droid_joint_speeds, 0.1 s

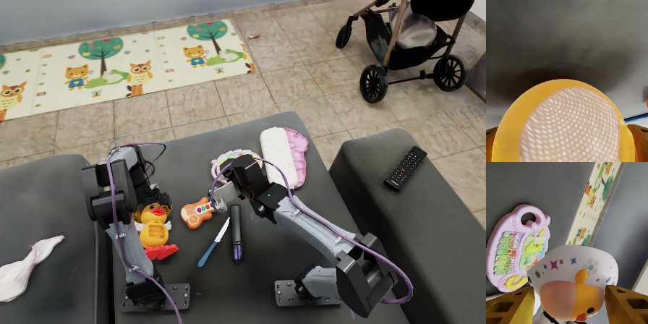R joints 38 75 52 -12 6 -98, 322 1 203, 69 42 -58, 38 48 79, 48. L joints 13 123 82 -83 7 3, 251 267 40, -51 -25 -82, 25 -96 13, 83. Camera -109 -17 935, 54 -3 -84, -3 -100 1

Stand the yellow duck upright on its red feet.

[0.00, 0.00, 0.00, 0.00, 0.00, 0.00, 0.52, 0.02, -0.29, 0.17, -0.37, 0.00, 0.04, 0.55]
